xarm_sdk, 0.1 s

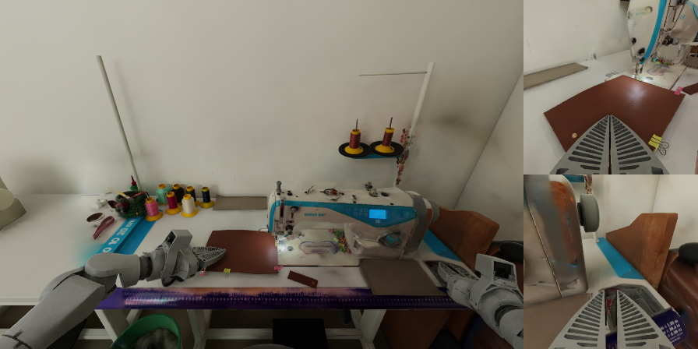R 309 -524 53, 84 -31 -45, -34 -94 0, 16. L 401 160 20, 60 -66 -44, -75 -67 -1, 0. Base. Camera -124 24 583, 89 0 -45, 0 -100 0
right.set_servo_cartesian([308.7, -524.0, 53.1, 179.4, -63.5, -19.7])
right.set_gripper_position(113)
left.set_servo_cartesian([401.4, 159.7, 19.8, -178.5, -63.7, -49.5])
left.set_gripper_position(0)
base.move(0.0, 0.0, 0.0)

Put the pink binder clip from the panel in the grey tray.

right.set_servo_cartesian([308.5, -535.4, 51.4, 179.6, -63.7, -18.3])
right.set_gripper_position(80)
left.set_servo_cartesian([399.5, 160.4, 14.9, -179.2, -63.0, -49.0])
base.move(-0.1, 0.1, 0.0)
